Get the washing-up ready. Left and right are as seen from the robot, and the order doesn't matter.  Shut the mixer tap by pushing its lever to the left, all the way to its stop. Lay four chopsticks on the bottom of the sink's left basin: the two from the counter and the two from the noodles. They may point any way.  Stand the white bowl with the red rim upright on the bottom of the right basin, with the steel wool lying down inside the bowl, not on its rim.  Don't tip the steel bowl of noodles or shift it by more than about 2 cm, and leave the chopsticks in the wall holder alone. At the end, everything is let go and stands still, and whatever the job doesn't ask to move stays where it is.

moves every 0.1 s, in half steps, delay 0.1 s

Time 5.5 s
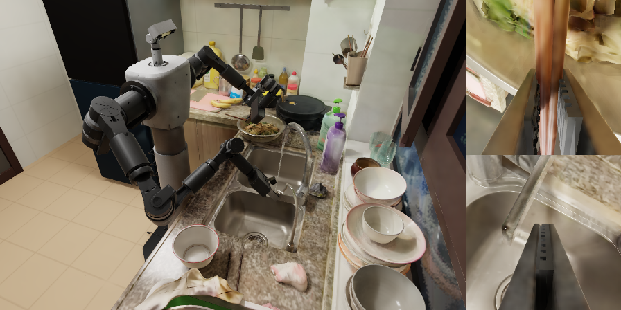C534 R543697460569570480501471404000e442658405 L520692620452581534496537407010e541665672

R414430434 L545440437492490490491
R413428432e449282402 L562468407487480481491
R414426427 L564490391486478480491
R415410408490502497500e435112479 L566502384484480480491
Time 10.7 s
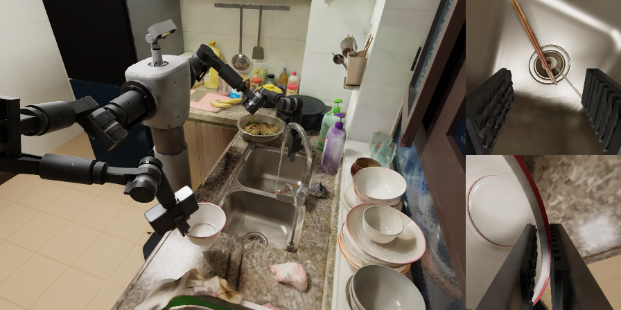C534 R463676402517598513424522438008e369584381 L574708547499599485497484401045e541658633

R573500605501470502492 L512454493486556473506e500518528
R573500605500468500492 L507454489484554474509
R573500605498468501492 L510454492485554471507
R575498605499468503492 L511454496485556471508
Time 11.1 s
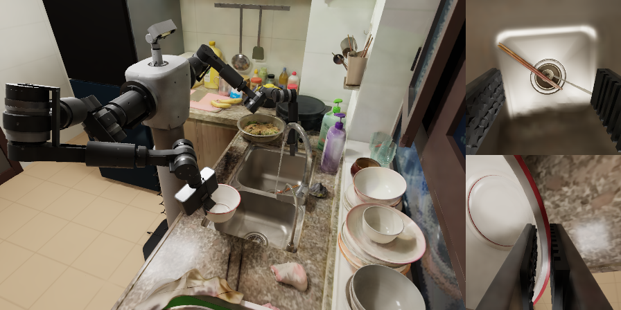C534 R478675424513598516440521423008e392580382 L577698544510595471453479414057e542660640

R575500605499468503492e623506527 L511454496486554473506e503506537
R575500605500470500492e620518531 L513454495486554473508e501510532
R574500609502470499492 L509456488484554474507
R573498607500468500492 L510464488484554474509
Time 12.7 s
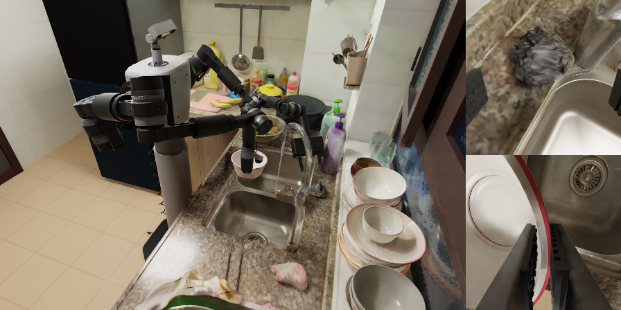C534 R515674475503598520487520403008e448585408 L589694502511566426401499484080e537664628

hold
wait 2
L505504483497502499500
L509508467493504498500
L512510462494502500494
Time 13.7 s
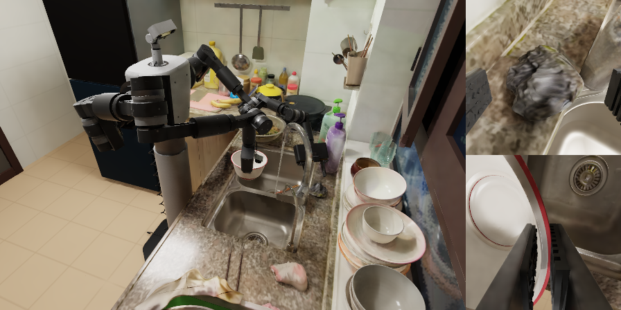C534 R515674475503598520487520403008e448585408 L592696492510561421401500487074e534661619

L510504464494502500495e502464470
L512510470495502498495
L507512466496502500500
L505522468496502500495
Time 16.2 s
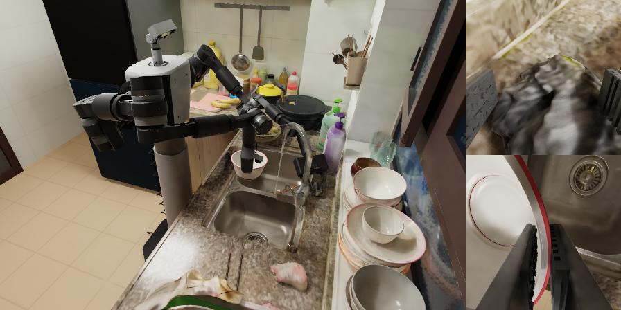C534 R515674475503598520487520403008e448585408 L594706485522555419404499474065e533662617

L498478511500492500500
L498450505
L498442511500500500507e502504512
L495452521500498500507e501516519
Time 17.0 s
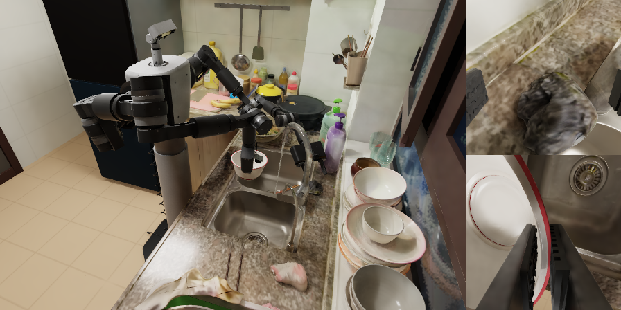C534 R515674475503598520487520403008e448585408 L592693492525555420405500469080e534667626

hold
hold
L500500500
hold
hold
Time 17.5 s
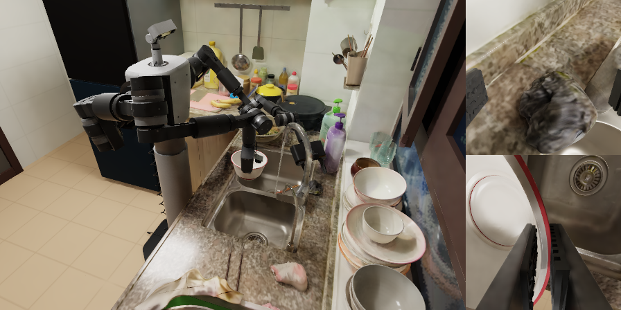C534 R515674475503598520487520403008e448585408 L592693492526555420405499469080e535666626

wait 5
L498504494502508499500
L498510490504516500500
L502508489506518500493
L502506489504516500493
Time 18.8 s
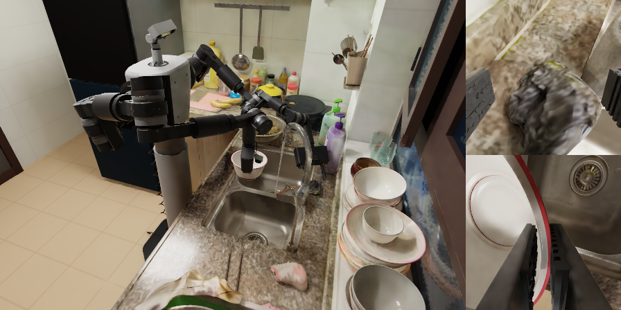C534 R515674475503598520487520403008e448585408 L591698490509560421401500489070e536656619

L498516488502510499500
L498518490503508501500
L497528492
L498538494
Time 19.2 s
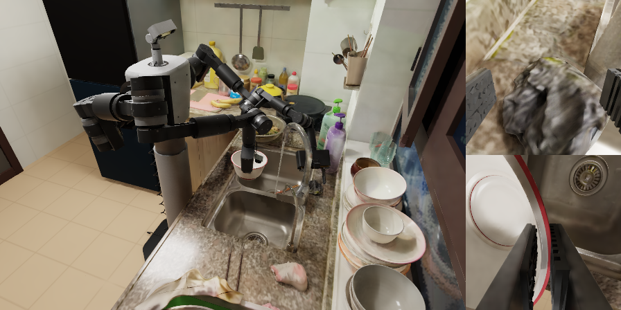C534 R515674475503598520487520403008e448585408 L592702488504562422400500496068e535652612

L497526499
L497508499
hold
hold
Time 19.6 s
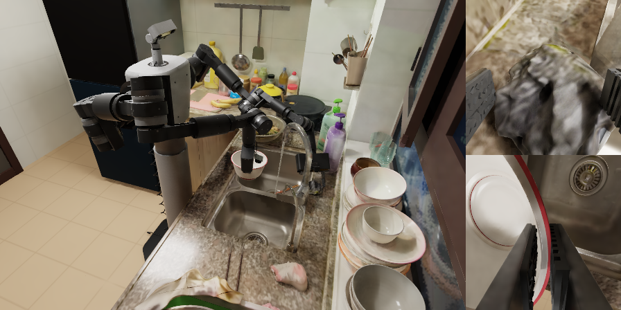C534 R515674475503598520487520403008e448585408 L592706488503562422400500496068e534652610

hold
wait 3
L502500499498494501500
L504500499498486501500
L502506499497480499500
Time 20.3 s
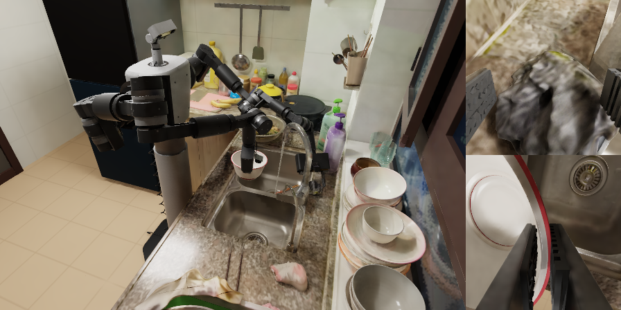C534 R515674475503598520487520403008e448585408 L591705487506561421400499492068e534654611

L506508504497476497500
L504512505497476497500
L503510503497476499500
L501508504497480499500
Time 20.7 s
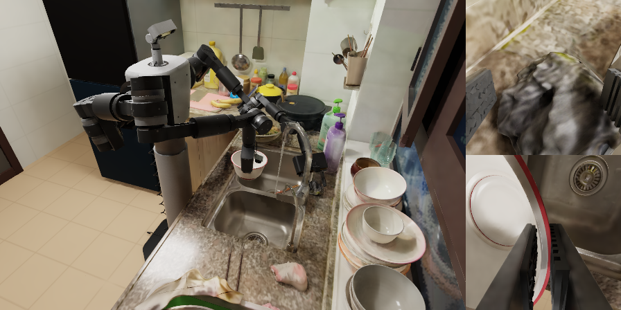C534 R515674475503598520487520403008e448585408 L593706487521559422404499473068e534661618

L501506502497484499500
L499478503499492498500e487522499
L496448501e495504498
L495444510498500501504
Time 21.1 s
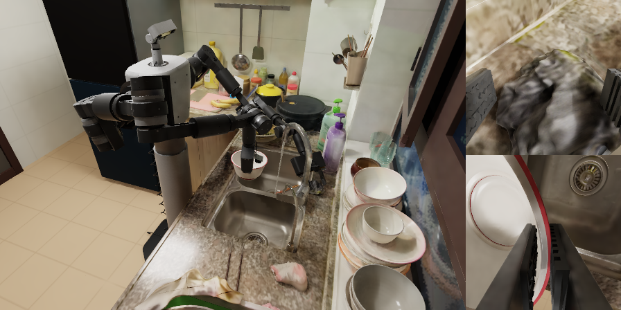C534 R515674475503598520487520403008e448585408 L594704488529558424407500464068e532666620

L492454520
L493468528500500500511
L492472531500500500509
L496484518
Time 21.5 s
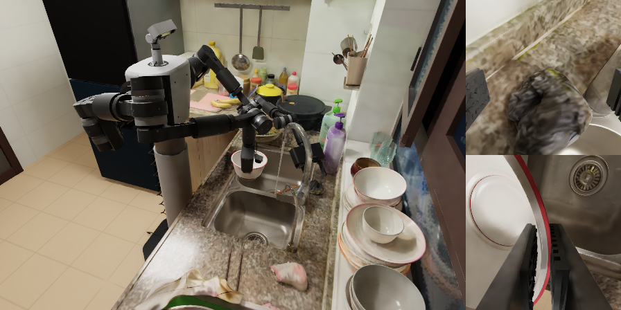C534 R515674475503598520487520403008e448585408 L591694491528557423406499465078e533667623

L501498508e494510502
Le494508496
hold
hold
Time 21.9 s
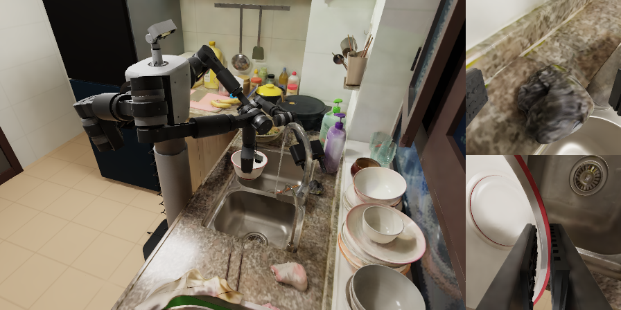C534 R515674475503598520487520403008e448585408 L592693494529558424407500464080e534668625

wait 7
L499500498500502500494
L501502497500504500494
L501502497502504499500
L500504496502504499500
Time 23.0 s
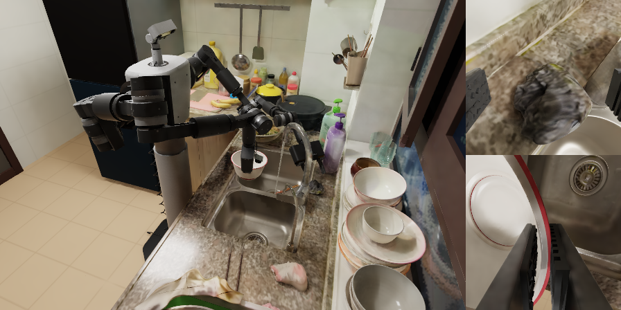C534 R515674475503598520487520403008e448585408 L592694493527558423406500466075e534667625

L500502494500506500500
L500502496
L501502497501504502500
L500502496503506501500
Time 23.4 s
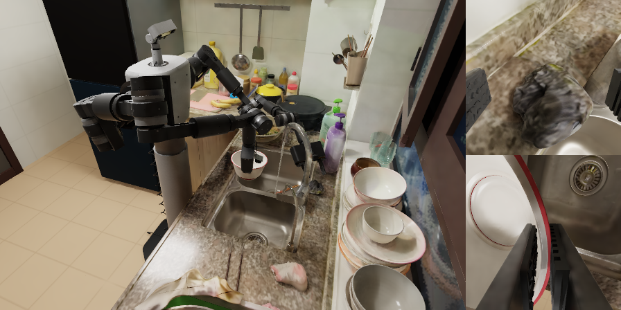C534 R515674475503598520487520403008e448585408 L591695492525558423405500469075e534666625

L502502495
L500500496500504500500e497498492
L499502496500506500500
L500502496
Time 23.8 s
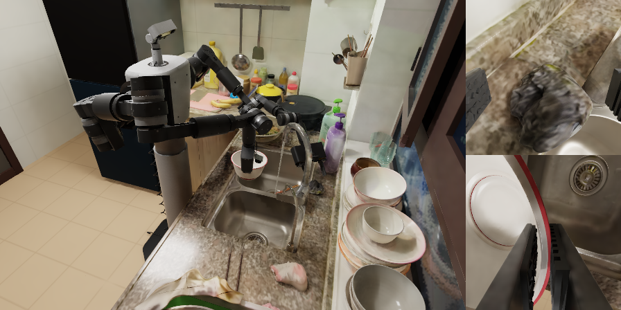C534 R515674475503598520487520403008e448585408 L591695492522559422404500473075e535664623

L500502496500504500493
L500502496502506499493
L500502496
L500500496500504500500
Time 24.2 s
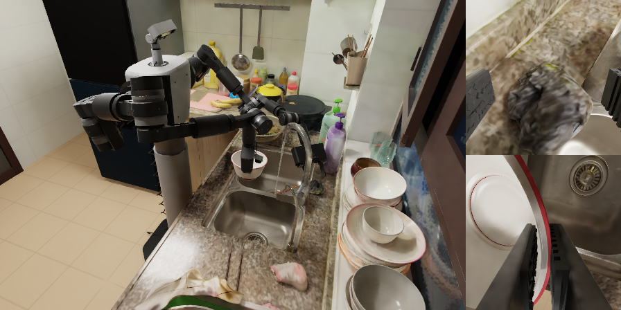C534 R515674475503598520487520403008e448585408 L591696491519560422403500476070e535663622

L500502496500506500500
L500502496
L500502496501504502500
L500502496501506502500
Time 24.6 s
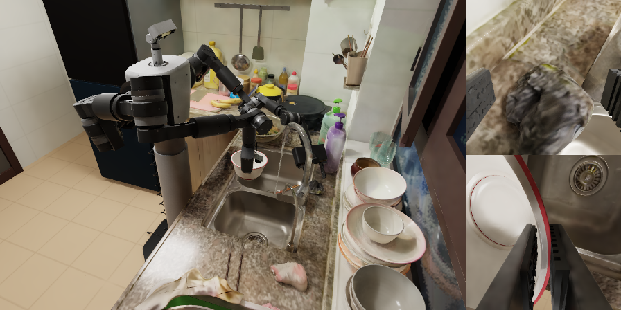C534 R515674475503598520487520403008e448585408 L591697490517560422402500479070e535662621

L502500495
L500500496502504499500
L499502496
L501500497500504500500
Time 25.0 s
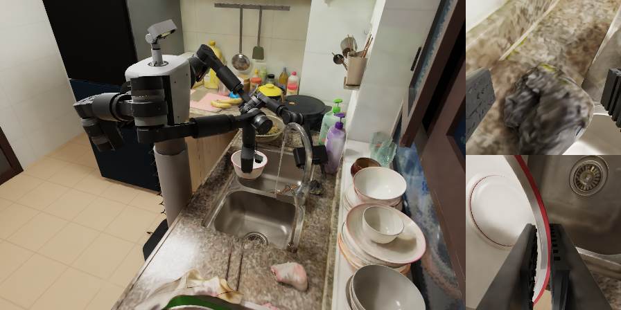C534 R515674475503598520487520403008e448585408 L592697489514561422402500482069e535659619

L499502496500504500495e506486498
L501502497500502500495
L502504499502504499500
L501504497
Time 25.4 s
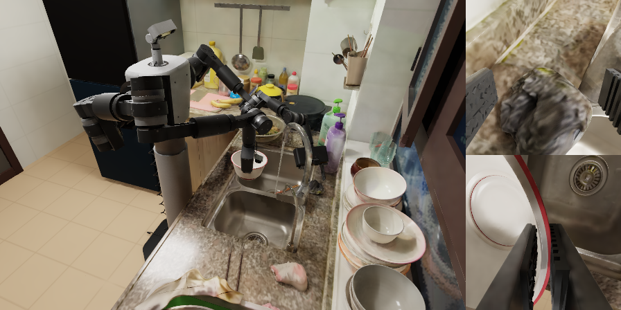C534 R515674475503598520487520403008e448585408 L591698489512561422401500484066e536657618

L501502497500504500500
L499502496
L500502496500502500500
L500502496500504500500
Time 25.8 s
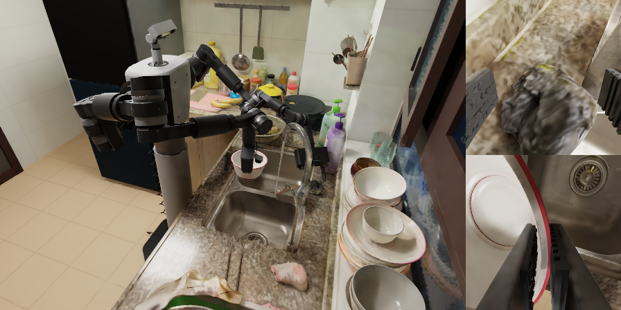C534 R515674475503598520487520403008e448585408 L592699489511561422401500487066e535656617

L500502496
L499502496501502502500
L499502496501504502495e504482494
L501502497500504500495e504480494
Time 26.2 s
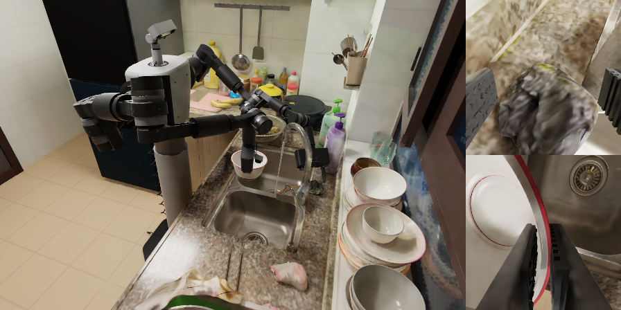C534 R515674475503598520487520403008e448585408 L592700488508562422401499489065e535655615

L504502499
L501502497502502499500
L499502496502504499500
L499502496
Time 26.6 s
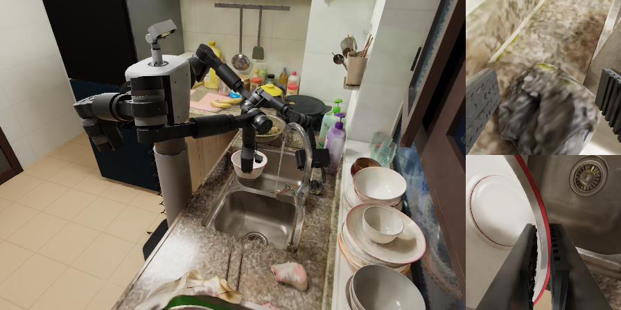C534 R515674475503598520487520403008e448585408 L592700488507562422400500491062e536652614

L500502496500504500500
L499504496
L500500496501502502500
L499502496501504502500e500480489
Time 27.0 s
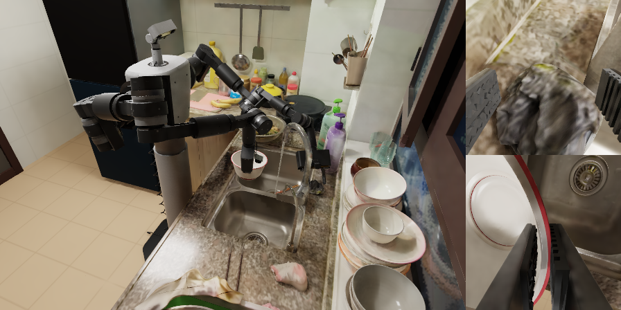C534 R515674475503598520487520403008e448585408 L592701487505563422400500494062e535650611

L499500496
L502502499
L500504500
L500504500
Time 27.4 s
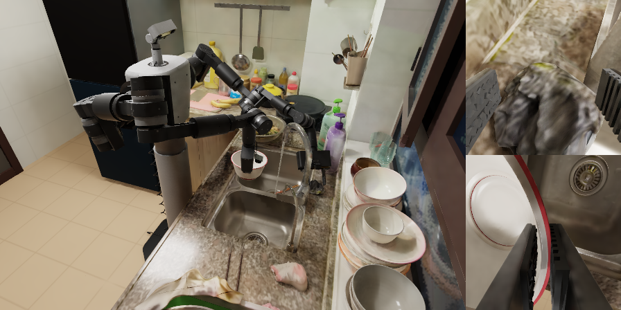C534 R515674475503598520487520403008e448585408 L592702487503563422400499495062e535648610

L499504498
L499504498
L499504498
L500504500
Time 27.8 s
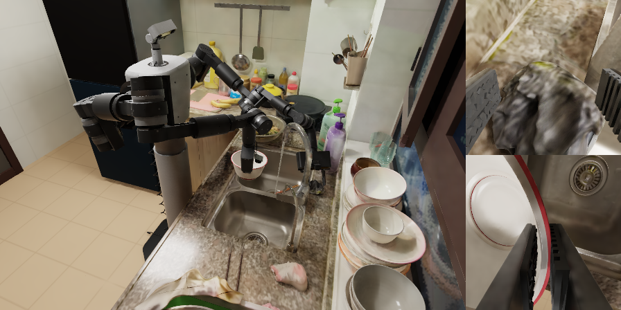C534 R515674475503598520487520403008e448585408 L592703487504563423400500495062e534648609

L500504500
L500504500
L500506500
L499506498
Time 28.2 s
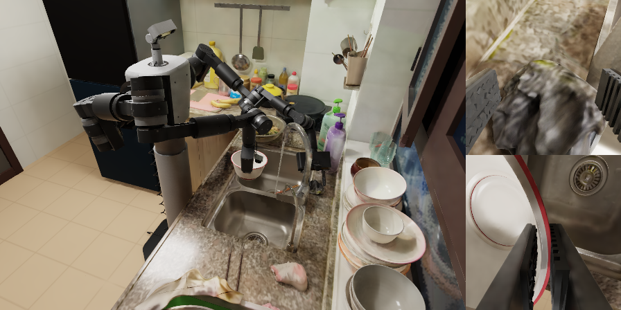C534 R515674475503598520487520403008e448585408 L592703487504563422400500495062e534648609

L499504498
L499504498e506494504
Le506494504
L501506502
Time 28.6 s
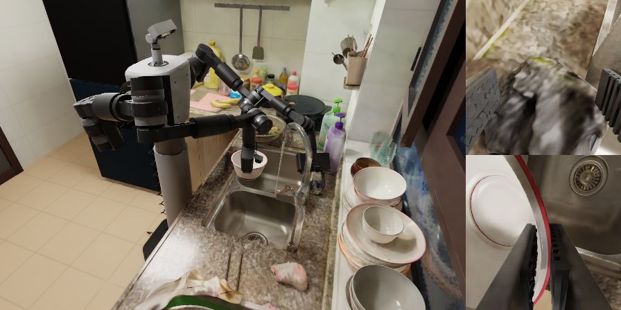C534 R515674475503598520487520403008e448585408 L591705486503563422400499495062e534647608

L503504501
L500504500
L499504498
L500504500
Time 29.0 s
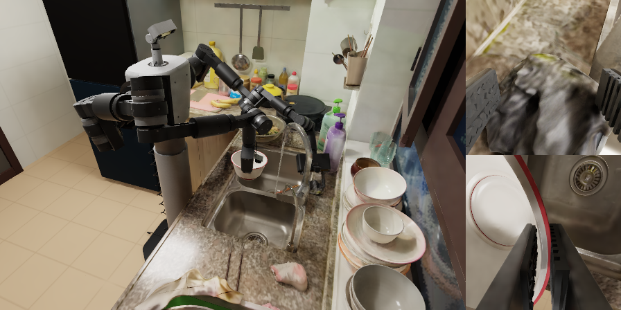C534 R515674475503598520487520403008e448585408 L592706487503563422400500495062e534647608

L500504500
hold
L500504500
L499504498
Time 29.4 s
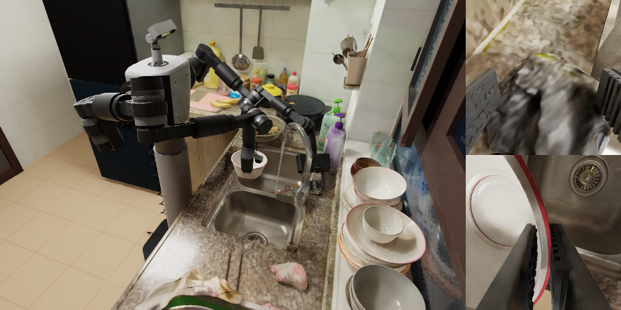C534 R515674475503598520487520403008e448585408 L592706487504563422400500495062e534647608

L499504498
hold
L500504500
L500504500
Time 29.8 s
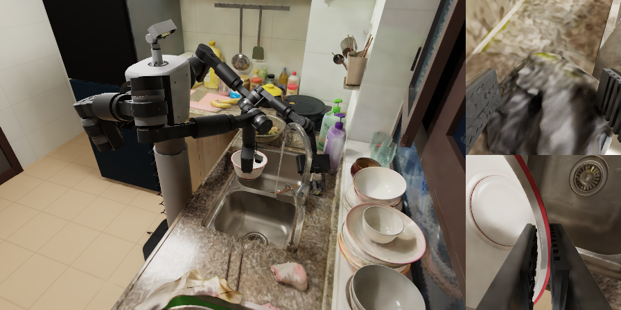C534 R515674475503598520487520403008e448585408 L592707486504563422400500495062e533647607

L500504500
L500504500
L500500500
L500500500
